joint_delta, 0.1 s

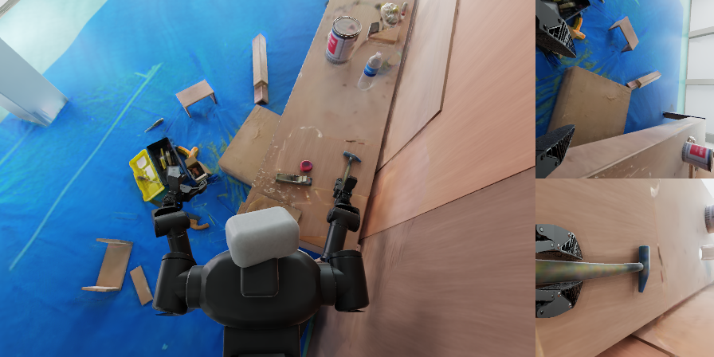R joints -2 0 -20 -88 -5 33 -4, 501 -440 10, 71 -33 -62, -42 -91 0, 30. L joints 6 7 19 -117 -13 47 -44, 490 325 142, 79 -25 -56, -28 -96 2, 92. Camera 15 -19 1294, 37 0 -93, -2 -100 0

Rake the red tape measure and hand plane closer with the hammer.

R503501500500500492500521
